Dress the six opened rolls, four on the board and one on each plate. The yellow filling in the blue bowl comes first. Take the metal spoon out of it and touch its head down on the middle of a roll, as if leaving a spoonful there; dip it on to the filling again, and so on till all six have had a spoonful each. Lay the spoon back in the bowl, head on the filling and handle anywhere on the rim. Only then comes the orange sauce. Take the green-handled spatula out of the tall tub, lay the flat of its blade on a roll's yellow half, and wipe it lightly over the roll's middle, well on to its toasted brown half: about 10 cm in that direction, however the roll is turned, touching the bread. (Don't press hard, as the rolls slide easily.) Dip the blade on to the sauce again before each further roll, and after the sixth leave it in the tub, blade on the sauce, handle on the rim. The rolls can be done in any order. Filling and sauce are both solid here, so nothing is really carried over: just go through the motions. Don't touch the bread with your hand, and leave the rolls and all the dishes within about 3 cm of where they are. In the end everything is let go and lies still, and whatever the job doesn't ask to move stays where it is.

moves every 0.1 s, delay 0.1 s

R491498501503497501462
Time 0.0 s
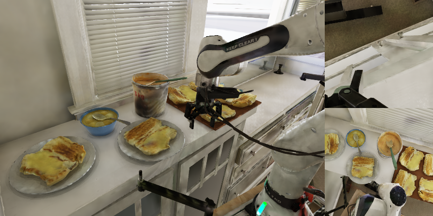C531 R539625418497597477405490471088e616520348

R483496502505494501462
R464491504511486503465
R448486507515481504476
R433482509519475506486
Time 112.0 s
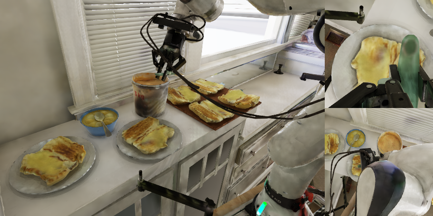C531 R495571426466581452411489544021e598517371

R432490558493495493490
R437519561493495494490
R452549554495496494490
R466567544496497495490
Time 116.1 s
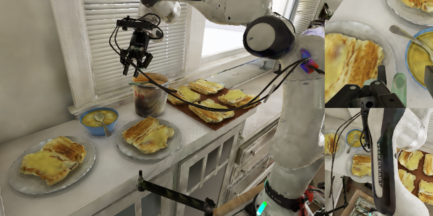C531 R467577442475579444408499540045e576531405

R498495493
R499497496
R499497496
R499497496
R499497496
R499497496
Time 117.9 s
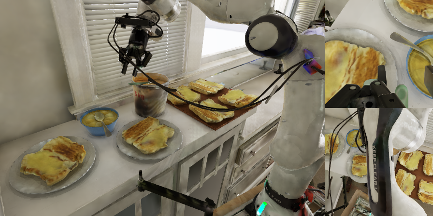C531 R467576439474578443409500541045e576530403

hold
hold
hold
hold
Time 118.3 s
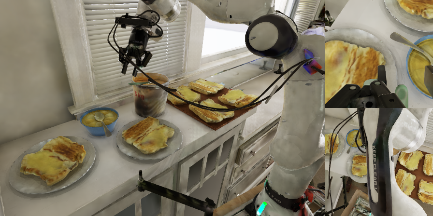C531 R467575439474578443409500541045e576529403

hold
hold
hold
hold
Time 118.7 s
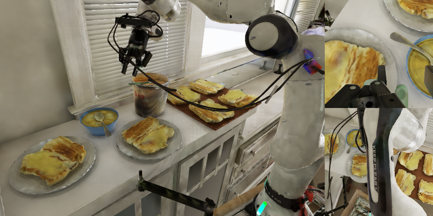C531 R467575439474578443409499541045e576529403

hold
hold
hold
hold
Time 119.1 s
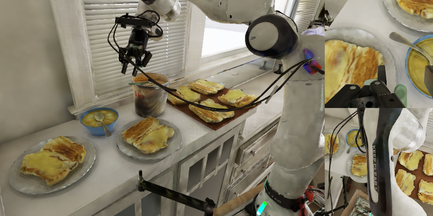C531 R466575439474578443409499541045e576529403

done
